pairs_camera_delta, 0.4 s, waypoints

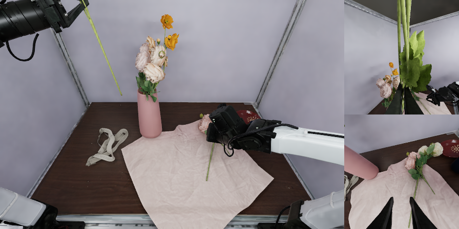R 163 67 650, -14 -3 99, 98 16 14, 33. L -210 -264 378, 77 -53 35, 62 53 -58, 3. Camera 667, 1 -77 -64

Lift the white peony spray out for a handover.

R: position x=+13 y=+36 z=+34 rotation rx=-15.1 ry=+7.8 rz=+2.2 grip=+1 | L: position x=-9 y=-46 z=+48 rotation rx=+1.7 ry=+7.2 rz=-4.8 grip=-3
